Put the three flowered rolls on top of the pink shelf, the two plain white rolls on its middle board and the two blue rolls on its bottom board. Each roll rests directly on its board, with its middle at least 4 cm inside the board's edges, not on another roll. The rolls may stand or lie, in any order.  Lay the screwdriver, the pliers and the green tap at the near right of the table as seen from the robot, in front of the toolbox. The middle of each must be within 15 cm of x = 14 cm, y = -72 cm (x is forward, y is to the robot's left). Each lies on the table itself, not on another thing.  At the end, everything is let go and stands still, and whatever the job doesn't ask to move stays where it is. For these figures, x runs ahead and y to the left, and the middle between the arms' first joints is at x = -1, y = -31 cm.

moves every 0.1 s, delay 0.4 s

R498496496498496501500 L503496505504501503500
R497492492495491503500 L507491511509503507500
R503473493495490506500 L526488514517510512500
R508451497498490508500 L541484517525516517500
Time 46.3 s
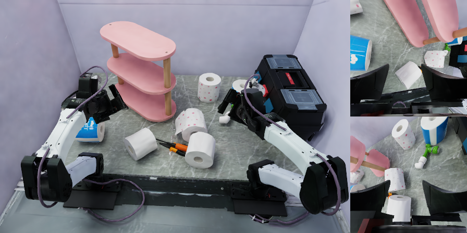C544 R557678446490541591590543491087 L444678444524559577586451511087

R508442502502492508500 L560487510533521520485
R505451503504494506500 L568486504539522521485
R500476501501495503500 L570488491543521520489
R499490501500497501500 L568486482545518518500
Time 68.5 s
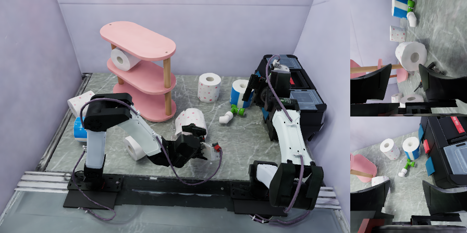C544 R581662448503541591596523487087 L524695429551527582510593464073

L504489500
L504489500
L504491500
L501494500
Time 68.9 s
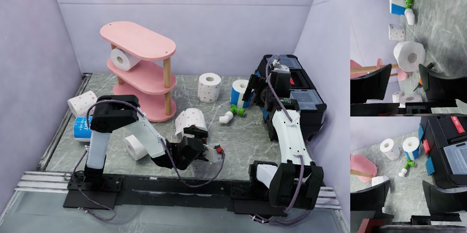C544 R581662448503541591596523487087 L525697430548527583508593465073

L500497500
hold
hold
hold
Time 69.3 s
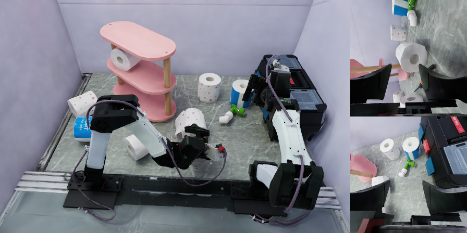C544 R581662448503541591596523487087 L526695430548525584509594467073

hold
L501498500
L499498506500498499500
L498499512500496499500
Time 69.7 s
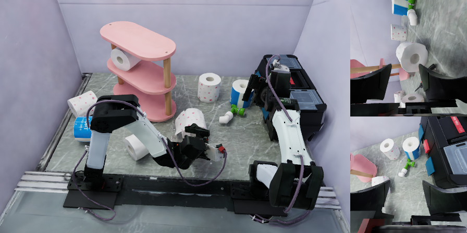C544 R581662448503541591596523487087 L526695430547525584508594467073

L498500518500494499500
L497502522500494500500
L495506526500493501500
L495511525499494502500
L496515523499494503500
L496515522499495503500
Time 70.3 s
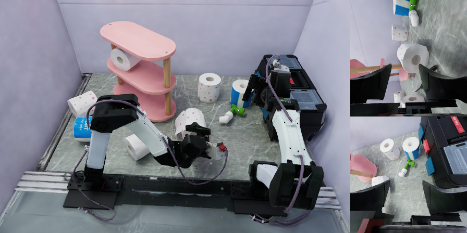C544 R581662448503541591596523487087 L526693431547524585510594467073

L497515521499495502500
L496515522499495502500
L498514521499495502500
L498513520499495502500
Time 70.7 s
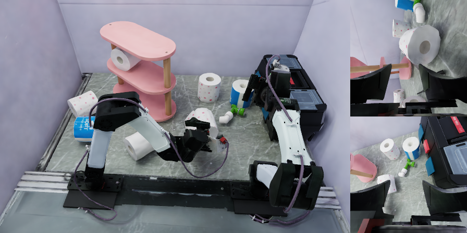C544 R581662448503541591596523487087 L526693438541524588513594468073

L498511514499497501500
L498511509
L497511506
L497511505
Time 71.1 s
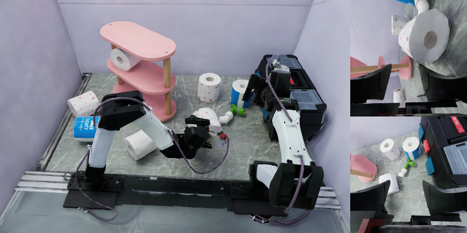C544 R581662448503541591596523487087 L525695443536524590514594469073

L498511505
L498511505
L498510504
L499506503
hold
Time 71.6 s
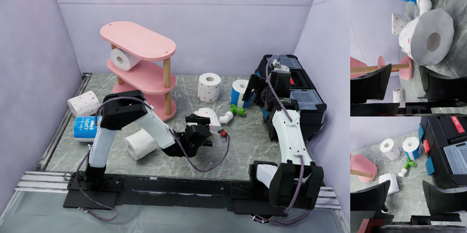C544 R581662448503541591596523487087 L525695445535524591514594469073

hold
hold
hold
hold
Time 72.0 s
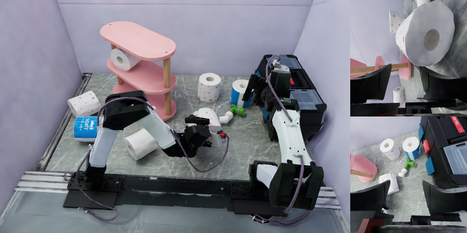C544 R581662448503541591596523487087 L524698446533526591513594469073

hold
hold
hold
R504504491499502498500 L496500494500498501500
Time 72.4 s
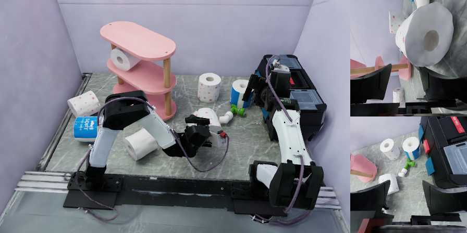C544 R581662448503541591596523487087 L525698446534526590513594468073

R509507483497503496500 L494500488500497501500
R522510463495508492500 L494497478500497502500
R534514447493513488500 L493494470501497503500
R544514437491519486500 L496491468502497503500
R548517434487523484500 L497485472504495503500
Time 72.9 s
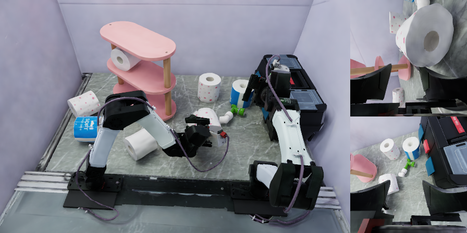C544 R581662447503541591596523487087 L525698446534525590514594468073

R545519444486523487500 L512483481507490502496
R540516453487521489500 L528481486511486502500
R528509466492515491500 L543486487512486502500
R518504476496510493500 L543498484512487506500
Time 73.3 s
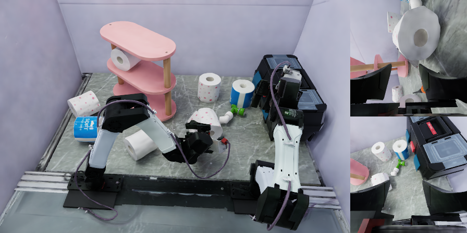C544 R591659433520536591595514473087 L525700439534527590512594468073

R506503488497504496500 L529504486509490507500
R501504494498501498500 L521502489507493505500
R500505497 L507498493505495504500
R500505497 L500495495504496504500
